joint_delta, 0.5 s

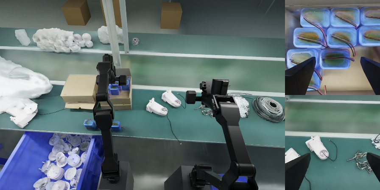R joints 1 69 74 -43 -1 -1, 352 -212 302, 79 2 -61, 4 -100 1, 86. L joints 9 126 127 -70 2 4, 502 293 174, 37 2 -93, 7 -100 0, 69. Camera -123 65 876, 61 3 -79, 6 -100 1

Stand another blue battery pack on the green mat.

L498478414567499496501
